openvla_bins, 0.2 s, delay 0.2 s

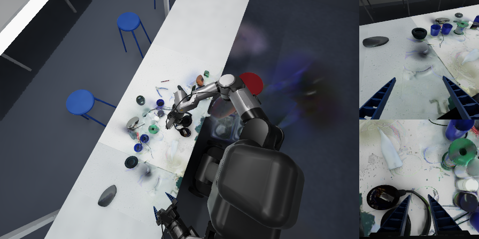R -46 36 992, -21 51 83, -84 -53 11, 39. L -116 506 817, -62 -40 68, 66 -73 17, 101. Camera 1053, 0 -24 -97

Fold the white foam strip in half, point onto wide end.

132 119 129 127 128 133 97 128 128 128 128 128 128 255
